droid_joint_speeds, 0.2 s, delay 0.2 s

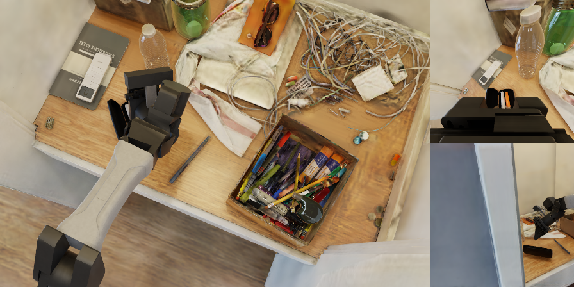R joints 1 142 123 -38 -42 -22, 559 114 90, 39 68 -62, 67 -67 -32, 17. Camera 360 -186 1007, 23 11 -97, 45 -89 0

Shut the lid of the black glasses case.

[0.14, -0.29, -0.54, 0.28, 0.01, 0.15, 0.93]
